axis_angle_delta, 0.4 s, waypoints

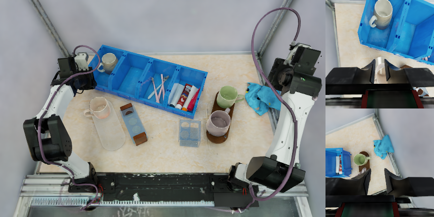R 309 -433 316, 68 -27 -68, -38 -93 -1, 45. L 438 335 155, 73 -9 -67, -5 -100 8, 28. Camera -159 -26 964, 49 2 -87, 0 -100 -3

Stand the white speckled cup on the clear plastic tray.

right position: 0.0 0.0 0.0; rotation: 0.37 0.46 0.80 0.1; gripper: 4.5
left position: 17.3 -4.3 -0.9; rotation: -0.34 -0.37 -0.86 24.5; gripper: 2.8
